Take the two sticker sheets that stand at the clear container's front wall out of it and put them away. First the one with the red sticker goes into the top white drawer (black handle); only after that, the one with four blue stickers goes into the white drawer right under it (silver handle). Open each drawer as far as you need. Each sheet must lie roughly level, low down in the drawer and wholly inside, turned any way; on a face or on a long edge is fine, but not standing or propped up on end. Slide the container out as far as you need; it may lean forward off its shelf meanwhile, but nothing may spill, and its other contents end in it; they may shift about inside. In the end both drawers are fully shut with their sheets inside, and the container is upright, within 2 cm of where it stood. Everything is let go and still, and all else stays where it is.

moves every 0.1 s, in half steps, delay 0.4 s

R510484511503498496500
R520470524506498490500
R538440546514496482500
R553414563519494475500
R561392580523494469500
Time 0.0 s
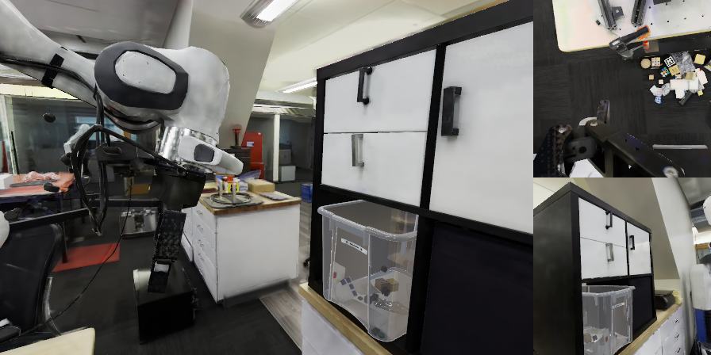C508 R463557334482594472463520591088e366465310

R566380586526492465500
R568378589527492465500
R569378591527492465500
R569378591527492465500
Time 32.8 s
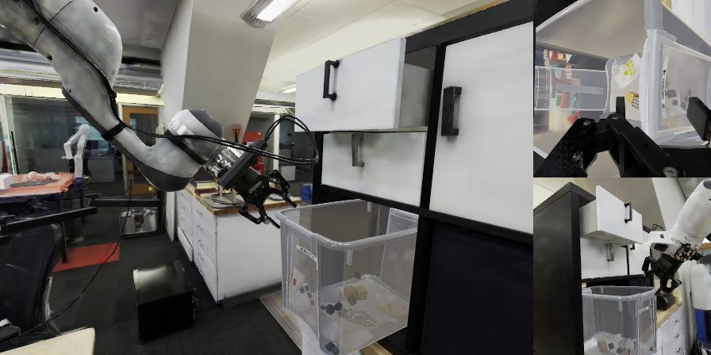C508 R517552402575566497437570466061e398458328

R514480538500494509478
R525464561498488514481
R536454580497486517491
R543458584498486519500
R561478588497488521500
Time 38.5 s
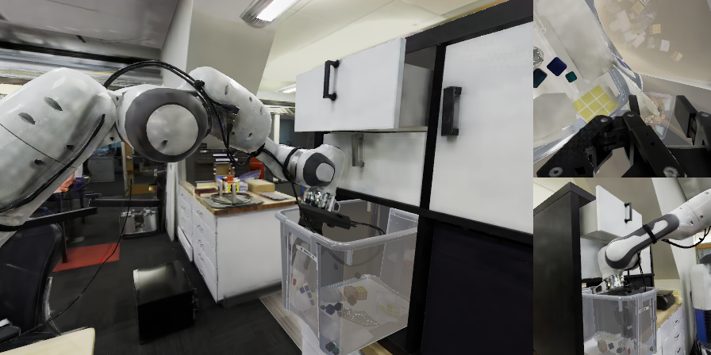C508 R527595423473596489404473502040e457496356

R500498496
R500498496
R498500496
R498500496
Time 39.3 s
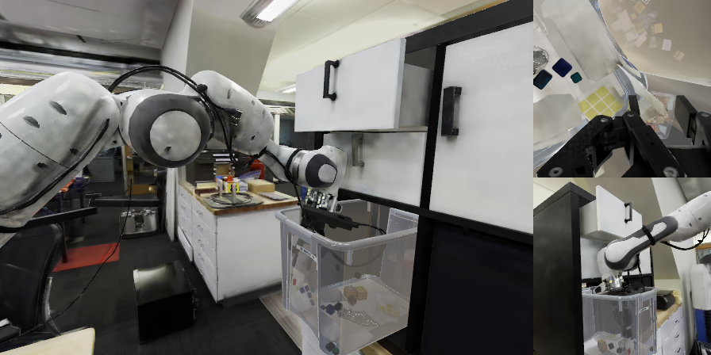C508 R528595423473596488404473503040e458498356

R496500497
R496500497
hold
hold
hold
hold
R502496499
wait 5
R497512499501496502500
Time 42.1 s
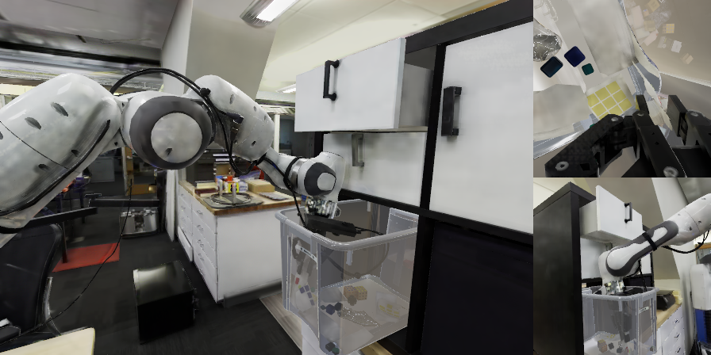C508 R531601424478597491403477490026e458499356

R505498506516470497500
R506498508516470497500
R504498509518470496500
R504498509518472496500
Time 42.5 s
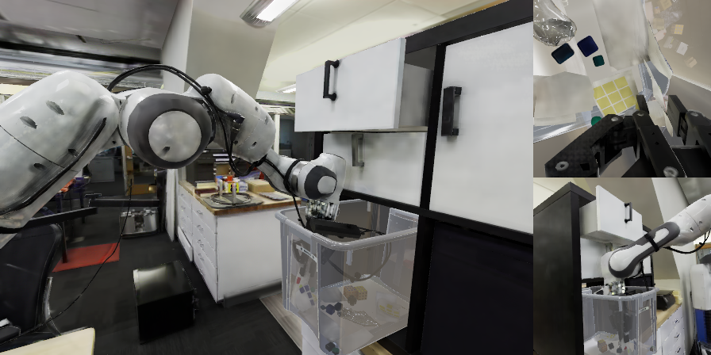C508 R533602424481598495405480477026e459498354

R504498509516472497500
R503496507514474498500
R505496506513478498500
R505498506511486499474
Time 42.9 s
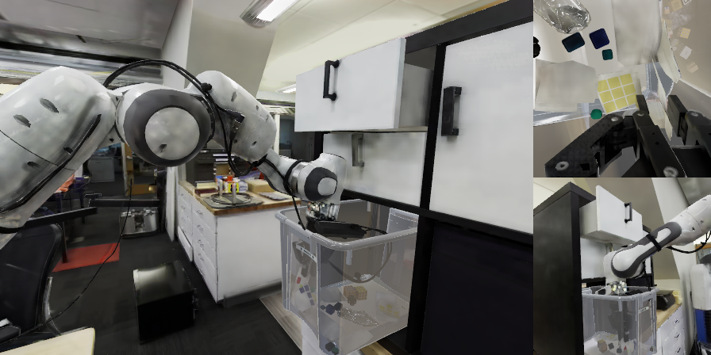C508 R535602424483599498408484464026e459496352

R504498505508490498474
R504498505508494498476
R503498505506494499486
R503498505506496499500
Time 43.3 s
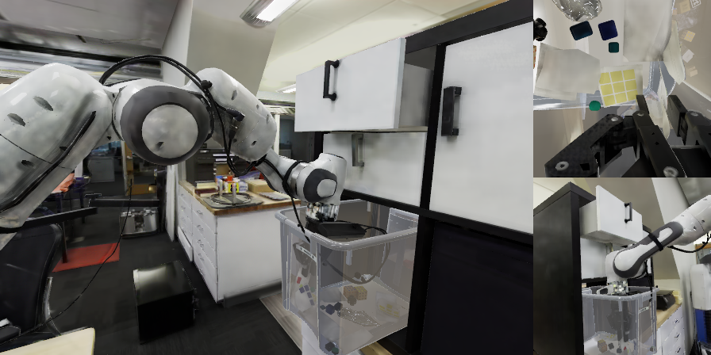C508 R535602425484599501412486454025e459496351

R504498503504496500500
R503498501
hold
hold
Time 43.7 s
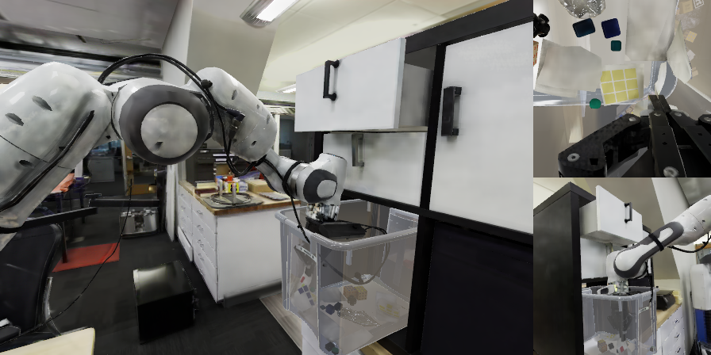C508 R535602425485599502413488452002e459495350

hold
hold
hold
hold
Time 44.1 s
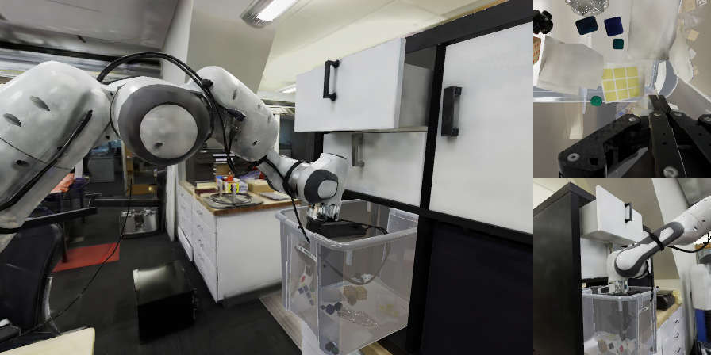C508 R535601425485599504414488450002e459495349

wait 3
R504482503500502496498
R506462504498502492498
R510442506502506486498
R511430510501510479498
R513448514508516474498
R514470515512520470498
R514492515515524466498
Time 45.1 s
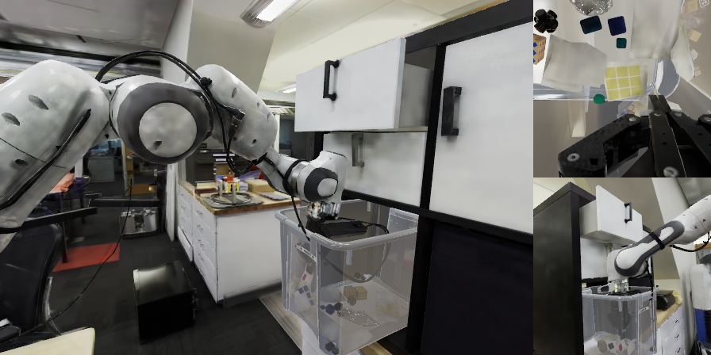C508 R536599426487599504414491450002e459494349

R516504510517526465498
R513486505517526465498
R507464501516524464498
R494416492512520465498
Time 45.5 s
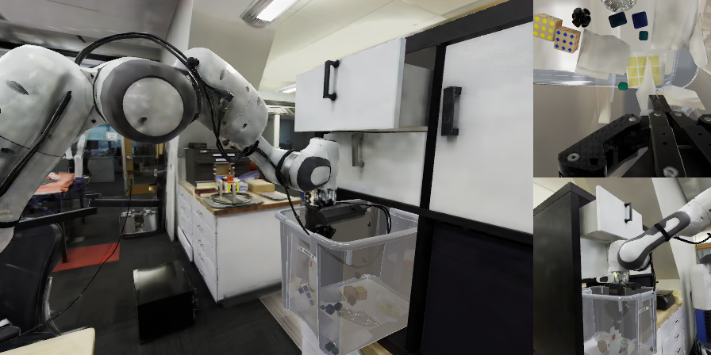C508 R540591430501599511411506454002e455488348

R481380483510518466498
R470354475508514470498
R465344468504512471498
R462346463503512474498
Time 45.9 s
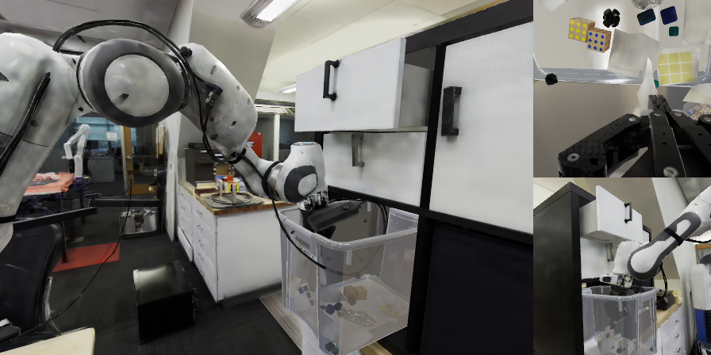C508 R544590433520596520411527464002e450483346

R462350463503510474498
R457356461505510478498
R451362459506508480498
R441368455507506483498
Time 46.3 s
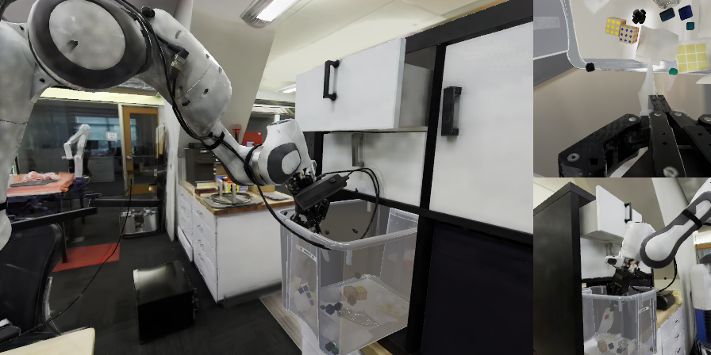C508 R542570432536590523415542469002e438472343

R432372451509506487498
R420378445512504492498
R412382442511500495498
R406386439511498495498
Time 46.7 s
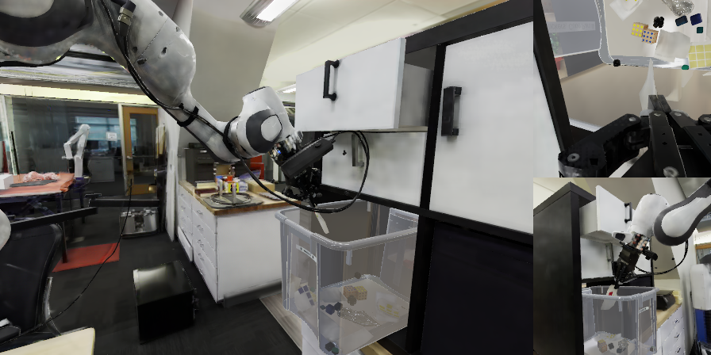C508 R537548428548585524421553470002e422464338

R403388438510496497498
R405398441508496498498
R412406447509496500498
R436440464506498504498
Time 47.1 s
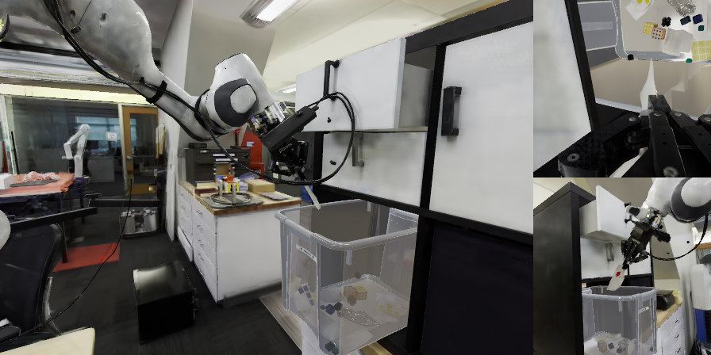C508 R527529422554580528424560474002e404459331

R458470478504498505498
R478494491503500505498
R491504500502498508498
R495504504502498508498
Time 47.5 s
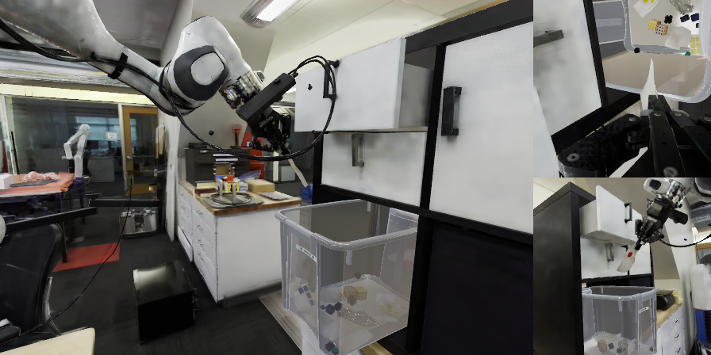C508 R516513415556576532428564475002e387459323

R496500506503498507498
R498498505503500505498
R501496506
R501494506
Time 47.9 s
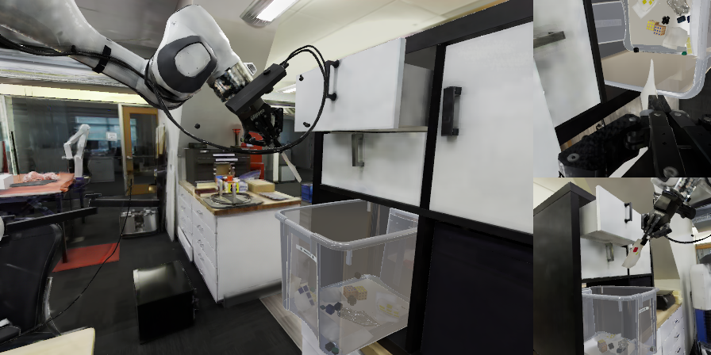C508 R512511412557576532428565475002e382459320

R503494505
R504494505
R504498503
R505500502
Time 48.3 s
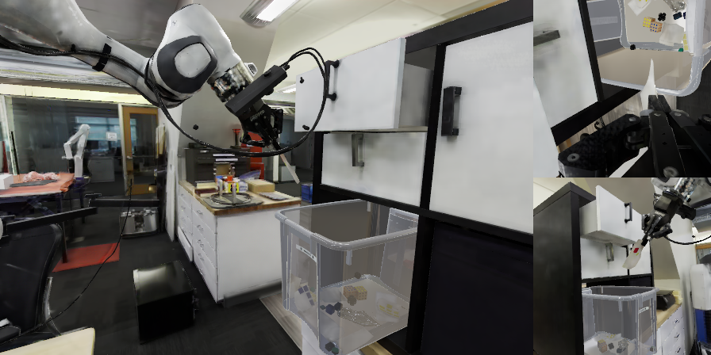C508 R511512412555577533426563476002e382459320

R504502503
R504502503
hold
hold
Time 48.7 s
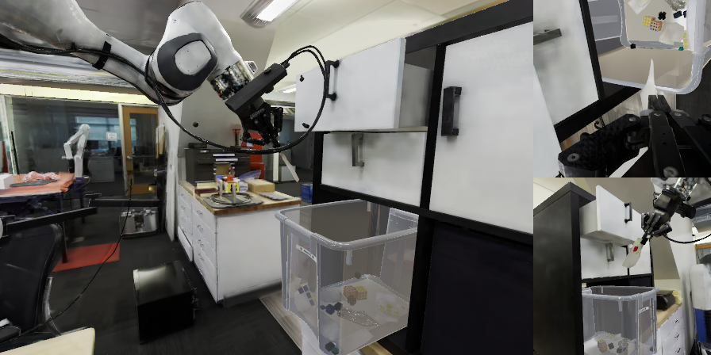C508 R511511412555577533426563476002e382459320

hold
hold
hold
R500470500504504500498
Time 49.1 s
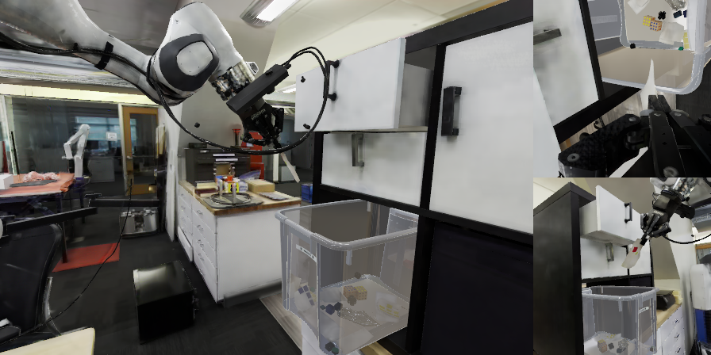C508 R512511413554577533426563476002e383459320

R503440501508508503498
R503398501512514503498
R500368500516520506498
R498350496518522505498
R497342493516522506498
R497342488513522505498
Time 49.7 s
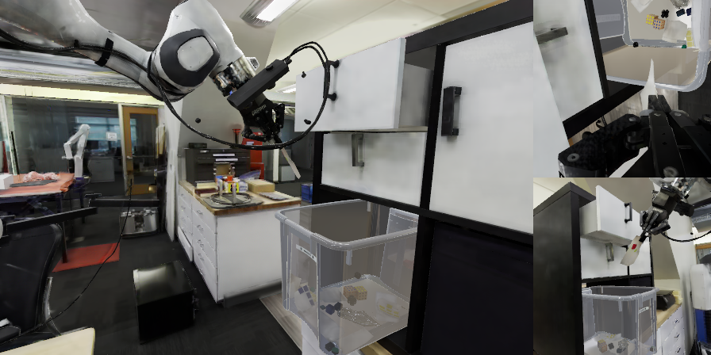C508 R512507413555576534426563478002e383459320

R498344487511522504498
R500344487508522503498
R505346487507522501498
R510346489505522502498
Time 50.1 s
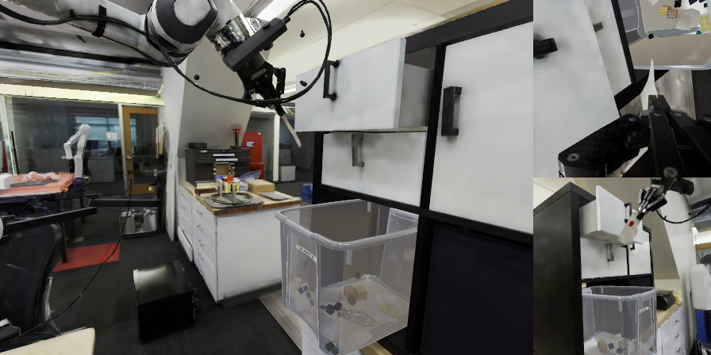C508 R512485414556575536423563489002e383459320

R515348490504522503498
R524348490505522502498
R534346492507522501498
R563382492514518502498
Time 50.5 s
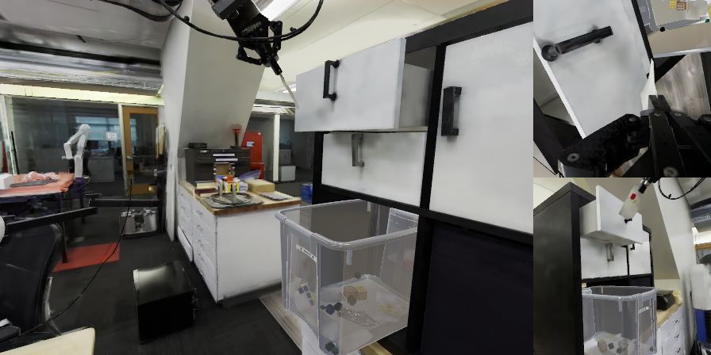C508 R510461411558573535422563498002e384459321

R590418492521514501498
R608448490525510501498
R613482494529508504498
R610496498530506503498
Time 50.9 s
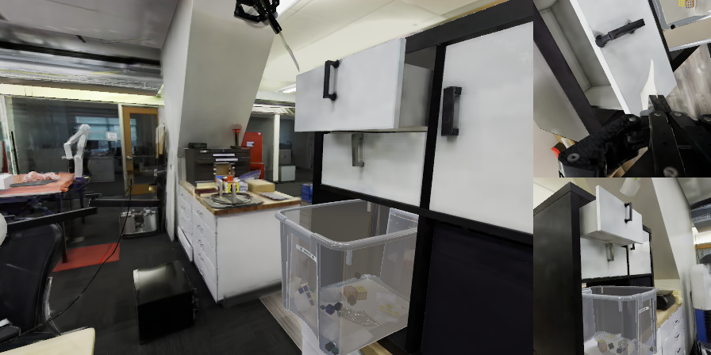C508 R510439409560573533422562506002e392458325

R607504501530504501498
R579502502522502500498
R572514507521510503498
R569524513521518507498
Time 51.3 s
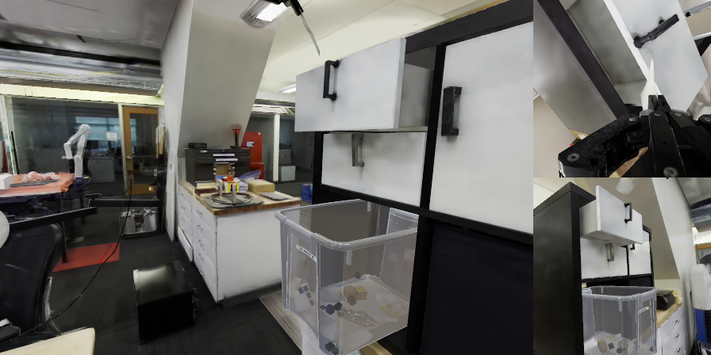C508 R523433407560570538421559516002e402458328

R553516514519518507498
R549524519518524509498
R546528522520530513498
R546534527519538515498
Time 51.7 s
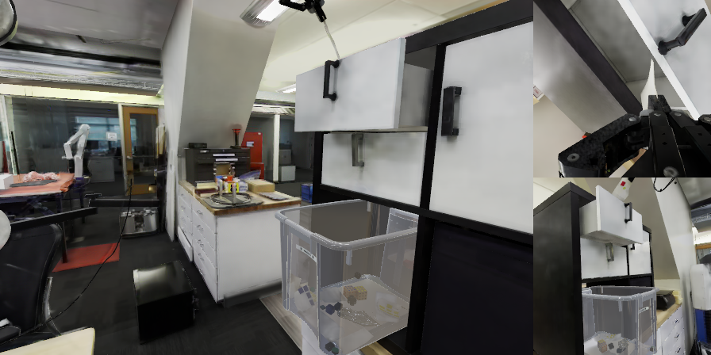C508 R535437407559568543420555524002e409459330

R550540529517540516498
R551542533517542516498
R551542533518542518498
R553542532518542518498
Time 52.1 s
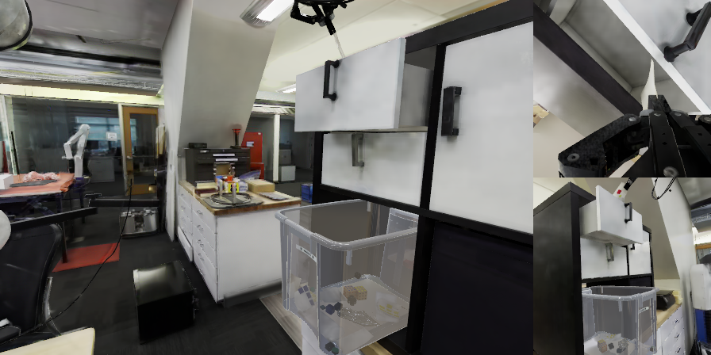C508 R541443410558569543419546536002e413460331

R551542531518542518498
R550544529516542519498
R548544530517542521498
R549538532519538517498
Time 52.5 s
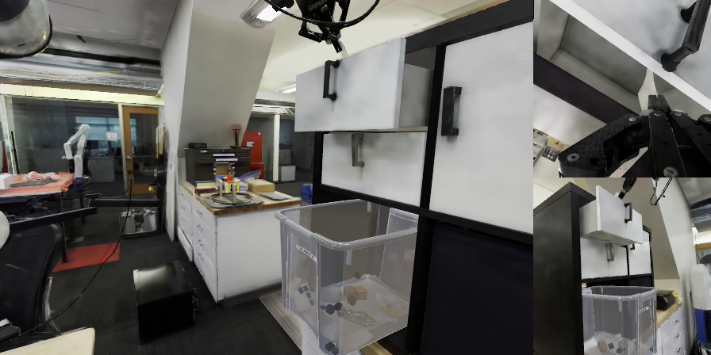C508 R547451414558572537423534554002e419462334

R550532534522536514498
R549524532524530508498
R543516530525526506498
R535504523521520501498
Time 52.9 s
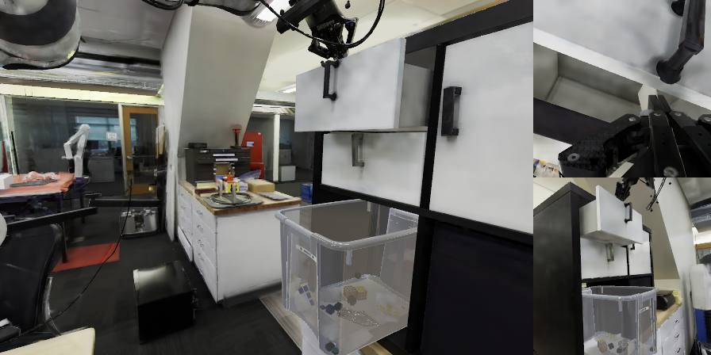C508 R553460419556576532432521570002e427466339

R531500523520516499498
R527496523519514498498
R525496524519514498498
R523498524519512498498
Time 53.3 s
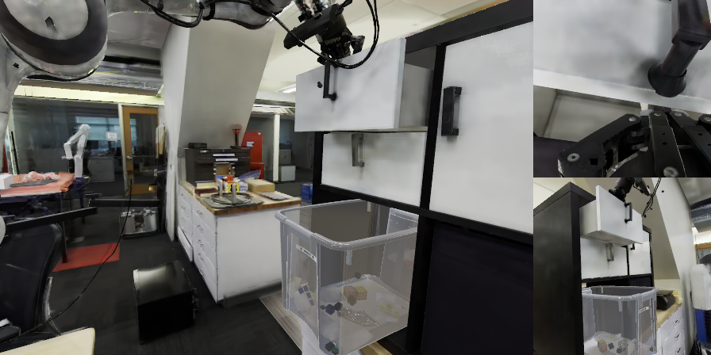C508 R559466423555577533440509580002e433469342

R517496521515510499498
R515498517514508498498
R515496517514508498498
R518498518517510498498
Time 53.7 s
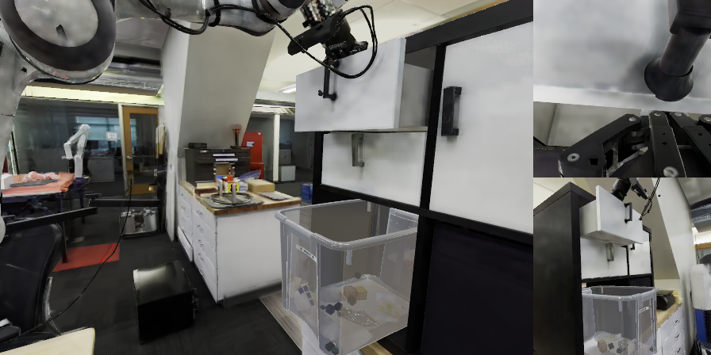C508 R562467425557575535445503584002e434470343

R514500515515508499498
R510500511511506499498
R508498507508506498498
R504494505505504497498
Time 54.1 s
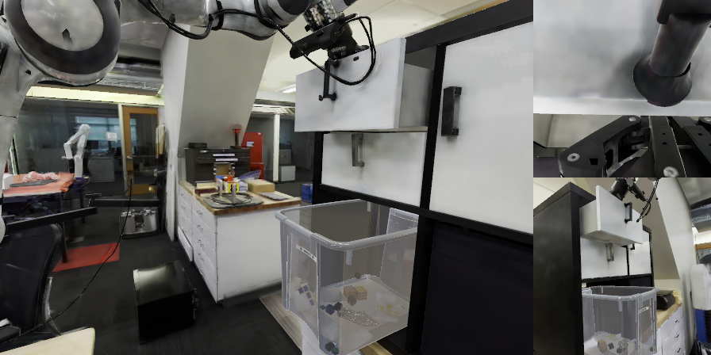C508 R564468427557573537448498585002e435471343

R504492505505504497498
R504492503505504497498
R504496503504504498498
hold
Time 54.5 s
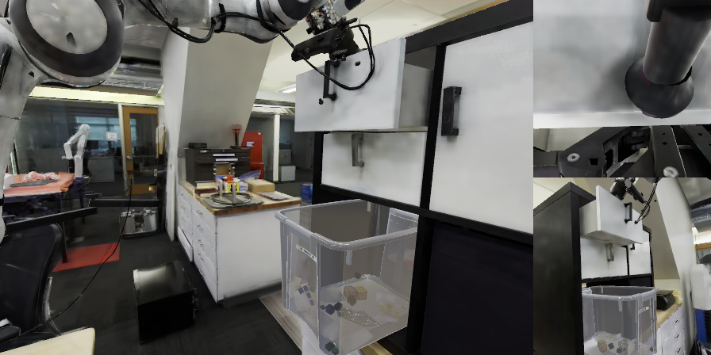C508 R565468429557572538449495586002e436472344

hold
hold
hold
hold
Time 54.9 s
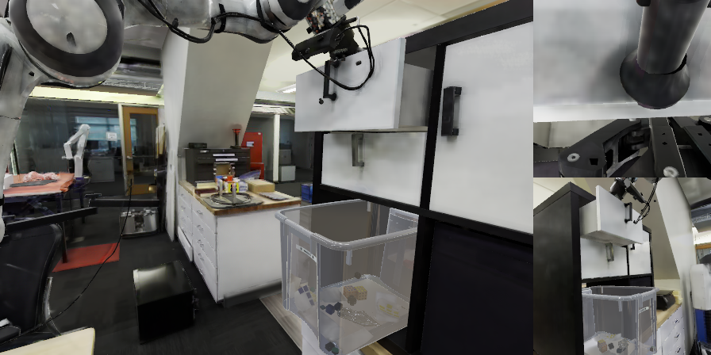C508 R566467429559571539450494586002e436472344

hold
hold
hold
R498498496499500498540
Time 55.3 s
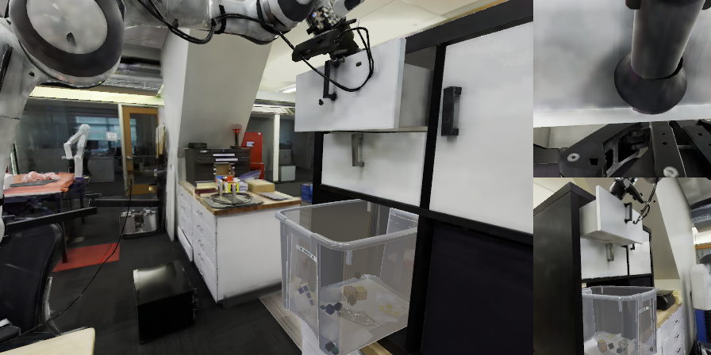C508 R566468429559571539450494587002e436472344

R498498496499500498540
R498500496500500500540
R496500497500500500530
R496498497500500500521
R496498497500500500511
R498498496
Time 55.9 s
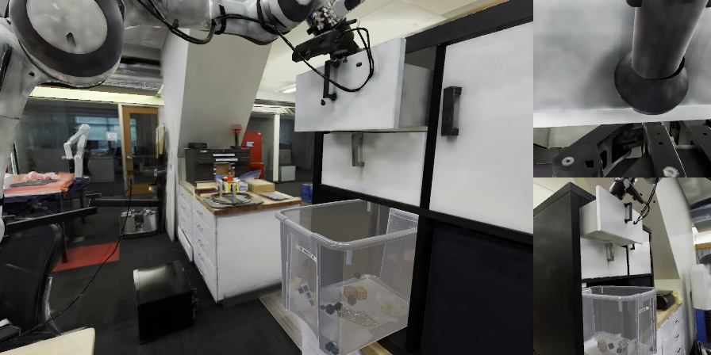C508 R566468430559571539450494587018e436472344

hold
hold
hold
hold
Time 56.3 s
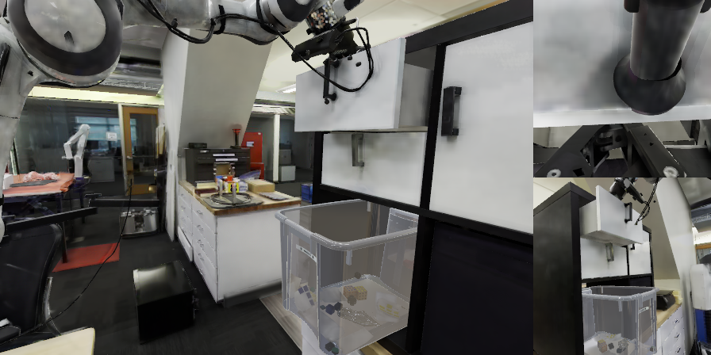C508 R566467429559571539450494587044e436471343

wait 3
R489490496
R480478490
R463458478
R448444470
R428436461
R414434459
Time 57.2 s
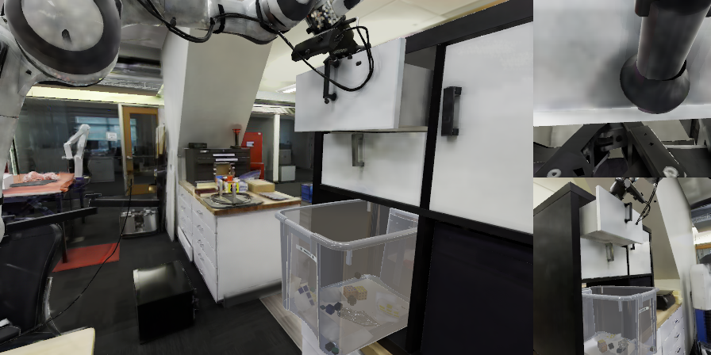C508 R566467429559570539451494587043e435471343

R403448465497498504500
R397462470496498502500
R396478477
R393496481496500502500
